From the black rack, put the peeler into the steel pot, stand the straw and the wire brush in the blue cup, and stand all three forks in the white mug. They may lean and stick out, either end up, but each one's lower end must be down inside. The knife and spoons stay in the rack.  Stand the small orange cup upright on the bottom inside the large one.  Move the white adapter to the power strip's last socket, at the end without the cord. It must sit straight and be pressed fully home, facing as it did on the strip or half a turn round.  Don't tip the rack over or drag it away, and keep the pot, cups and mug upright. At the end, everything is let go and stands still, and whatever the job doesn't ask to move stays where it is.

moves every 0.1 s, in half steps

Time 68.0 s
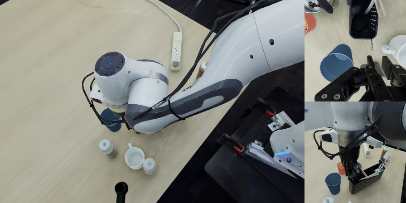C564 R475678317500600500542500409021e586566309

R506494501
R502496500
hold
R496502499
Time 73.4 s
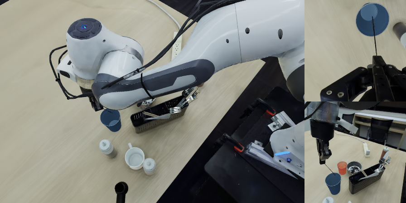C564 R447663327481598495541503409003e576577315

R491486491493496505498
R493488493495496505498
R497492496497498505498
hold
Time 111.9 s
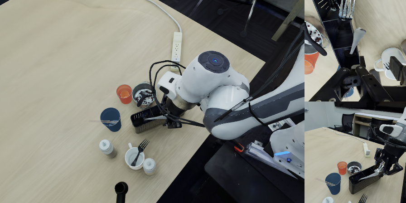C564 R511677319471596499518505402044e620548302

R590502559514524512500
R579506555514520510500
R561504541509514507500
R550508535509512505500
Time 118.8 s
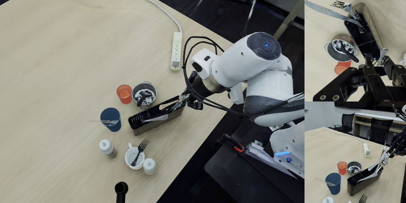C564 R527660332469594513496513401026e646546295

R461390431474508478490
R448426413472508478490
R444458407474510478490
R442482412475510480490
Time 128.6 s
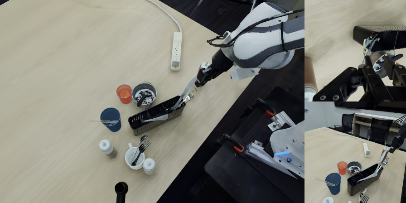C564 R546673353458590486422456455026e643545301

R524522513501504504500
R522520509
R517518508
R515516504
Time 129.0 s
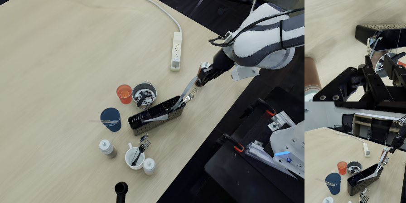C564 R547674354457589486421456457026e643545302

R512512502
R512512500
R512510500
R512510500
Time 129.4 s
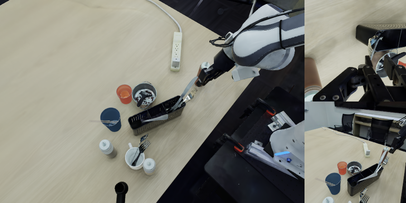C564 R547675354457589486422455457026e643545302

R510508500
R506504501
hold
hold
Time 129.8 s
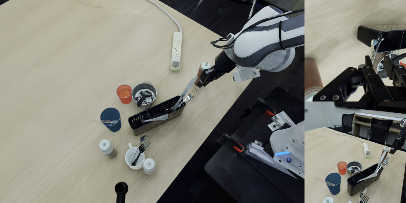C564 R548676354456589487422455456026e643545302

hold
hold
hold
hold
hold
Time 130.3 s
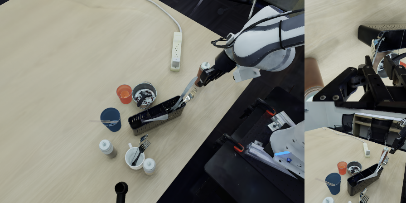C564 R549676355456589487422455456026e642545302

R493502495503500493500
R489504494504502489500
R491506495504502489500
R494506499502502490500
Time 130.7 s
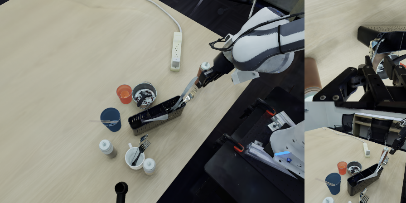C564 R547676353458590488421458455026e642545301

R499504504501502492500
R499504508501504494500
R483528507499504494500
R468554505499504496500
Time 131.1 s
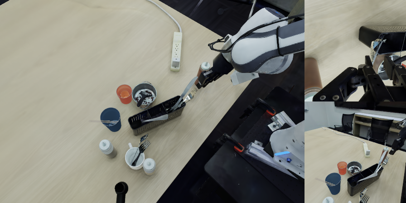C564 R547677353460591489421459455026e640545301

R462558504
R465560497
R473552496
R479534497
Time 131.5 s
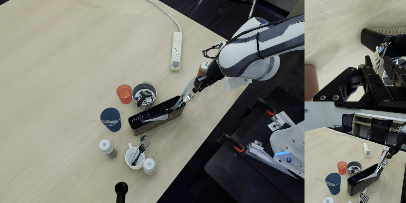C564 R545685352461591488419460457026e632546306

R482518501
R484506502
R484500502
R486498500
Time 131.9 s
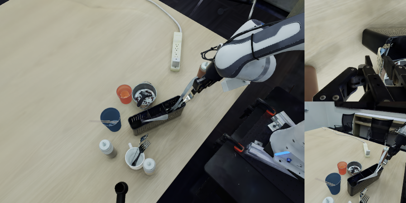C564 R544687352461592488419460457026e629546307

R488498500
R490500500502500502474
R494502503502500500474
R498502502500500500478
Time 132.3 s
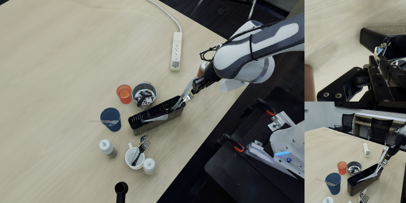C564 R543687352461591489420460456009e629546307

R501502504500500500487
hold
hold
R504502499
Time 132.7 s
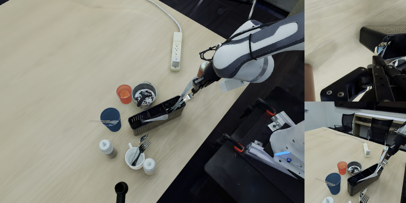C564 R542686353460591489420460456003e629546307

R504502499
R504502499
R504502499
R504502499
R504502499
R526464508
R547428517
R567392526
R581364526
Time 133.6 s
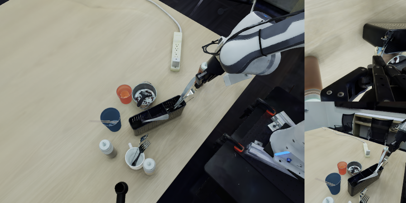C564 R546680357462592489420461454002e635546305

R562348511498504500498
R540344494501504496498
R494358462507506491498
R455372442510506484498
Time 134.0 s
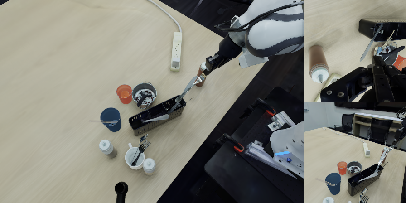C564 R549660358462592490420461454002e650546294

R435404433511506482498
R430430438509506482498
R435450447509508482498
R436462453508508483498
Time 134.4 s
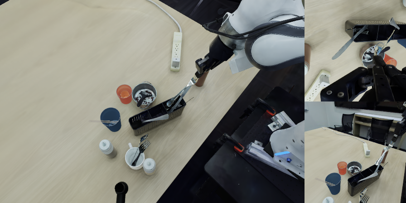C564 R538649348466594494418468453002e651547288

R434468453508508483498
R430472452508508483498
R430476450509508480498
R427478446509506480498
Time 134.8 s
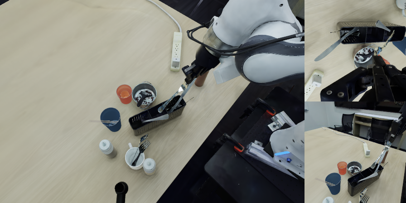C564 R527646339472596498416474452002e646547289

R429478446509508482498
R429482446509508482498
R431486446509508482498
R431490446509508482498
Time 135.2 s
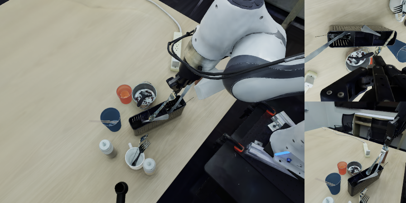C564 R517645329477597501415481452002e639546291

R431496444510508484498
R433500441510508484498
R434504441512508484498
R438510439512510484498
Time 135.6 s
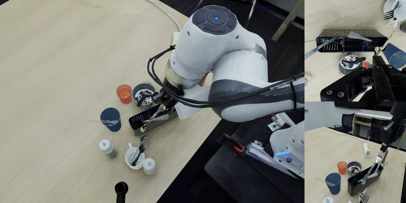C564 R509646320482598504414486451002e632546294

R440514436512510484498
R442518436510510486498
R448526435510508486498
R456530438510508486498
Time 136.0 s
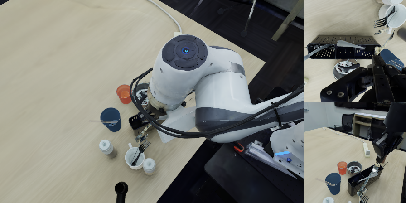C564 R500651309489599508412494452002e621548299

R463528443510508488498
R470522450511508490498
R477508467509508495498
R484504474509508495498
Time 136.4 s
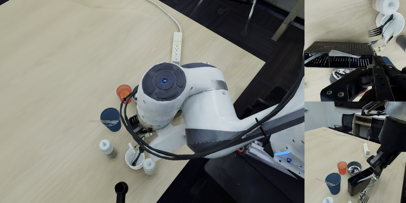C564 R497657301494599510412499453002e613550303

R489500479510506497498
R491500479510506497498
R493498481510506497498
R495496481510506497498
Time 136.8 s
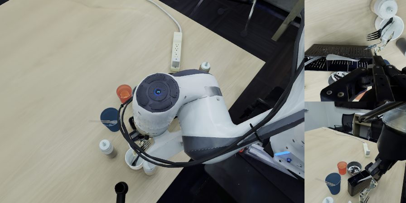C564 R496660299495599511412501453002e610551304

R493496483510506497498
R494494485510506497498
R494494485510506499498
R494490489508506499498
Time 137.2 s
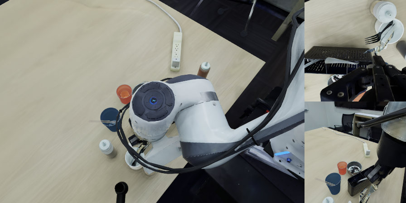C564 R496662296497599511412503453002e608552305

R495488493508506499498
R495484497508506501498
R496482499508506501498
R498480498508506501498
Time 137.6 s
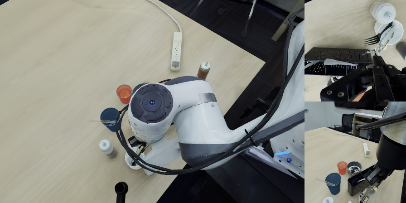C564 R495662296497599511412503453002e608552305

R498480498510506500498
R498484498508504501498
R500488498504504501498
R500494500
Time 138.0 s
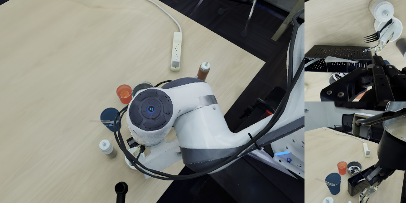C564 R495660295497599515411504455002e608552305

R503498504
R503500504
R503500504
R503500504
R503500504
R503500504
R503500504
R503500504
R503500504
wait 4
R504530497
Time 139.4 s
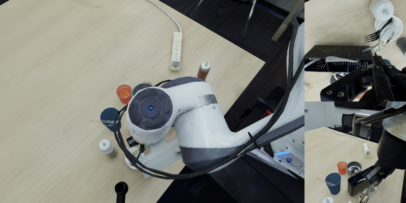C564 R495660296497599515410504456002e608552305

R504560497
R503582495
R499596490
R496602484
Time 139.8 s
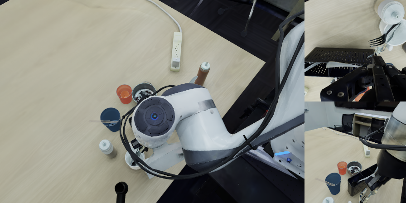C564 R497669297498599516411505455002e605553306

R495590479
R496576476
R497550480
R498534486
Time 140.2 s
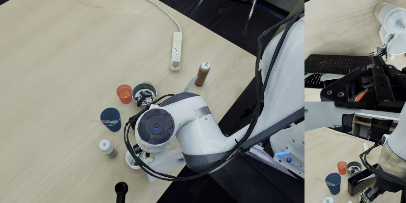C564 R498678295498599515411505455002e601555308

R496520488
R493514491
R492514489500500502520
R492514489500500502520
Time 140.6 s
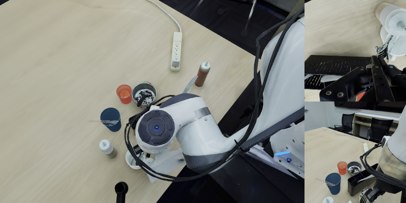C564 R498679295498599516411505455009e601556308

R492512489500500502518
R493510493498500500508
R493506497
R494502501
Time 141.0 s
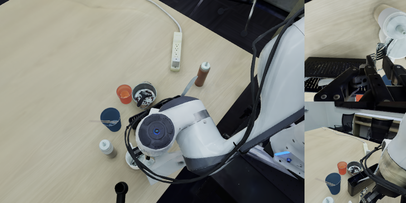C564 R498681294497599515411505455022e600556308

R496498501
R496496499
R496496499
R496496499
hold
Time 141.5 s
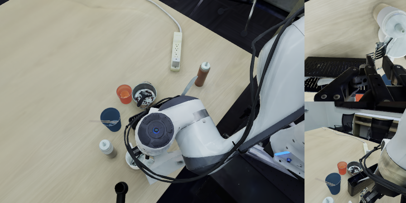C564 R497680294497599515411504456022e600556308

R503468493
R508436489
R541420490
R575410491
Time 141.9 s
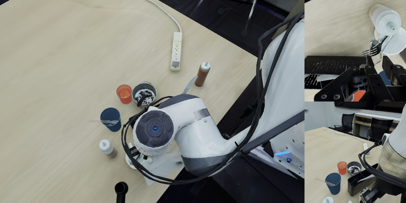C564 R496675292496599514410503456022e603555307

R595424500502498498540
R602444509504498497540
R600464517503498495540
R580482518503498495540
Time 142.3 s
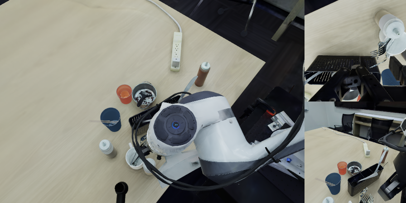C564 R505666291496599514410502456048e614550301

R569488518501500496540
R561492517501500496535
R555492516499498496527
R551492515502498498518
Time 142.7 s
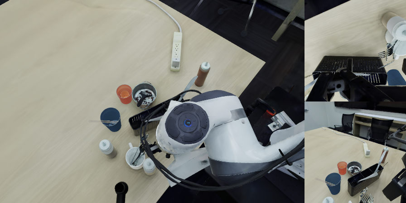C564 R510665292497599515410503456084e619548298

R549490515500498498508
R548492513
R546492513
R543492516
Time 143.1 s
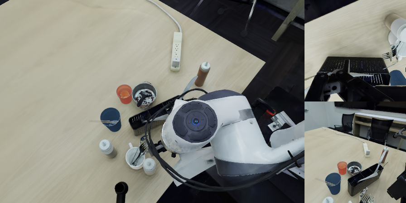C564 R513664292497599515410504456088e622547296

R537494515
R530496514
R526498514
R524500513
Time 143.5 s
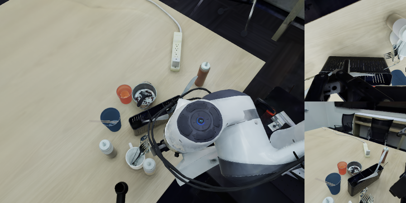C564 R514663292497599515410504456088e624547295

R522500513
R522500513
R520498511
R513498506
